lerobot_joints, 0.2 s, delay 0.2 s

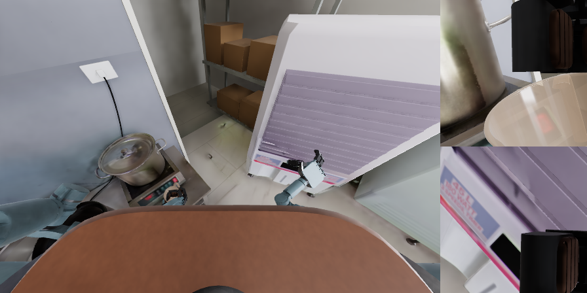R joints 111 -89 30 36 -67 -102 -15, 461 -458 309, 68 20 -71, -22 97 7, 144, tips -79 -43 124, -125 -203 92, -101 -217 86, -14 -81 62, 5 -92 53. L joints -116 -64 27 80 80 -52 135, 311 301 170, 70 69 -21, 70 -71 1, 83, tips -70 64 113, -94 165 114, -66 167 113, -12 82 61, 8 92 53. Torso joints 27. Base. Camera 63 -2 929, 64 1 -77, 0 -100 -1
{"right_j1.pos": 110.9, "right_j2.pos": -89.3, "right_j3.pos": 29.8, "right_j4.pos": 35.9, "right_j5.pos": -66.7, "right_j6.pos": -102.3, "right_j7.pos": -15.3, "right_grip.pos": 100, "right_thumb_x.pos": -78.7, "right_thumb_y.pos": -42.6, "right_thumb_z.pos": 123.7, "right_index_x.pos": -125.2, "right_index_y.pos": -203.5, "right_index_z.pos": 91.9, "right_middle_x.pos": -100.5, "right_middle_y.pos": -217.1, "right_middle_z.pos": 86.1, "right_ring_x.pos": -14.1, "right_ring_y.pos": -81.5, "right_ring_z.pos": 61.7, "right_little_x.pos": 5.3, "right_little_y.pos": -91.9, "right_little_z.pos": 52.7, "left_j1.pos": -116.4, "left_j2.pos": -63.6, "left_j3.pos": 26.7, "left_j4.pos": 79.7, "left_j5.pos": 80.0, "left_j6.pos": -52.0, "left_j7.pos": 135.3, "left_grip.pos": 56, "left_thumb_x.pos": -69.8, "left_thumb_y.pos": 63.9, "left_thumb_z.pos": 113.0, "left_index_x.pos": -94.1, "left_index_y.pos": 165.0, "left_index_z.pos": 113.7, "left_middle_x.pos": -65.9, "left_middle_y.pos": 167.5, "left_middle_z.pos": 112.8, "left_ring_x.pos": -12.0, "left_ring_y.pos": 82.1, "left_ring_z.pos": 60.6, "left_little_x.pos": 8.4, "left_little_y.pos": 91.9, "left_little_z.pos": 53.3, "t1.pos": 27.1, "forward.pos": 0.0, "left.pos": 0.0, "turn_left.pos": 0.0}

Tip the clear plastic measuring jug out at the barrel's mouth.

{"right_j1.pos": 110.9, "right_j2.pos": -89.3, "right_j3.pos": 29.8, "right_j4.pos": 35.9, "right_j5.pos": -66.7, "right_j6.pos": -102.3, "right_j7.pos": -15.3, "right_grip.pos": 100, "right_thumb_x.pos": -78.7, "right_thumb_y.pos": -42.6, "right_thumb_z.pos": 123.7, "right_index_x.pos": -125.5, "right_index_y.pos": -203.8, "right_index_z.pos": 91.5, "right_middle_x.pos": -100.6, "right_middle_y.pos": -217.2, "right_middle_z.pos": 85.9, "right_ring_x.pos": -14.1, "right_ring_y.pos": -81.5, "right_ring_z.pos": 61.7, "right_little_x.pos": 5.4, "right_little_y.pos": -92.0, "right_little_z.pos": 52.7, "left_j1.pos": -115.6, "left_j2.pos": -49.4, "left_j3.pos": 27.4, "left_j4.pos": 102.0, "left_j5.pos": 87.5, "left_j6.pos": -71.7, "left_j7.pos": 122.2, "left_grip.pos": 24, "left_thumb_x.pos": -69.6, "left_thumb_y.pos": 63.8, "left_thumb_z.pos": 113.0, "left_index_x.pos": -94.4, "left_index_y.pos": 165.5, "left_index_z.pos": 113.6, "left_middle_x.pos": -66.0, "left_middle_y.pos": 167.7, "left_middle_z.pos": 112.8, "left_ring_x.pos": -12.0, "left_ring_y.pos": 82.3, "left_ring_z.pos": 61.0, "left_little_x.pos": 8.4, "left_little_y.pos": 91.8, "left_little_z.pos": 52.8, "t1.pos": 27.1, "forward.pos": 0.0, "left.pos": 0.0, "turn_left.pos": 0.0}
